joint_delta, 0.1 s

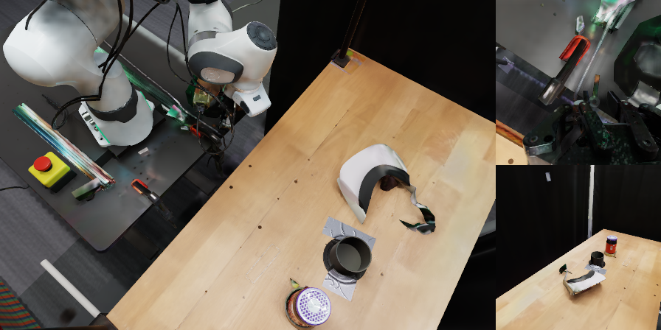R joints 17 9 26 -164 -3 156 10, 178 196 13, -24 -16 -96, -58 81 2, 32. Camera 581 -147 785, -30 33 -90, 74 67 0

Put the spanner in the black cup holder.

R514532476514455512540499
